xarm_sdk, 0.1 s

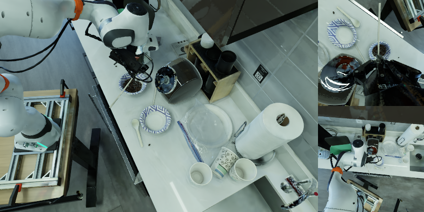R 471 198 167, -12 -4 -99, -79 61 7, 3. Camera 544 -410 988, 3 46 -89, 100 -6 0
arm.set_servo_cartesian([470.6, 197.9, 167.0, 176.0, -5.7, -127.3])
arm.set_gripper_position(35)

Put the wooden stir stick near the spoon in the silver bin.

arm.set_servo_cartesian([472.9, 223.1, 196.1, 172.8, -4.0, -141.1])
arm.set_gripper_position(0)
